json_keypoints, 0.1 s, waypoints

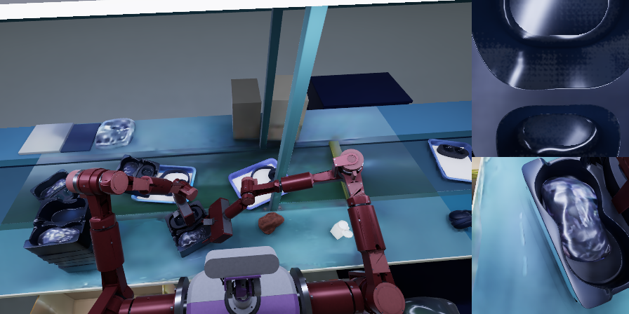R 332 132 181, -3 62 -78, 100 5 0, 91. L 458 237 76, 0 2 -100, 90 44 1, 82. Camera -128 17 1215, 65 -4 -76, -7 -100 -1
{"right": {"points": [335.4, 57.5, 274.9, 276.3, 129.3, 180.9, 387.2, 135.0, 181.2]}, "left": {"points": [457.3, 234.0, 196.4, 503.1, 259.2, 77.0, 412.0, 214.2, 75.8]}}

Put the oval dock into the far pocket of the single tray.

{"right": {"points": [336.7, 56.8, 277.5, 276.7, 128.1, 183.4, 388.5, 134.2, 183.3]}, "left": {"points": [456.5, 235.0, 193.5, 485.0, 250.2, 74.0, 430.6, 223.1, 73.1]}}
